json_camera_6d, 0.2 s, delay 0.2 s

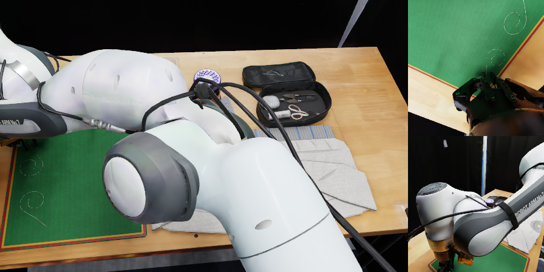R -413 17 976, -6 58 81, -79 47 -39, 17. Camera 856, 8 -58 -81
{"arm": {"position": [-0.413, 0.017, 0.976], "rotation": [0.605, 0.670, -0.429, -0.794, 0.467, -0.390], "gripper": 0.017}}

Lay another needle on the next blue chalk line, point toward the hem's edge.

{"arm": {"position": [-0.415, 0.024, 0.987], "rotation": [0.610, 0.670, -0.423, -0.790, 0.468, -0.397], "gripper": 0.017}}
